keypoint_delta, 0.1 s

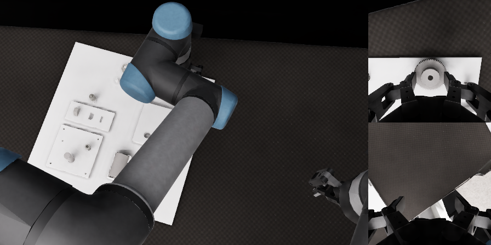R 270 801 80, 1 100 -1, 75 -1 -66, 85. L -24 1074 437, -1 100 0, 96 0 -29, 48. Camera 1111, 0 96 28, 100 0 0

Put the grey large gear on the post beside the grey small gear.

R500500500 L500500500491500502508500497
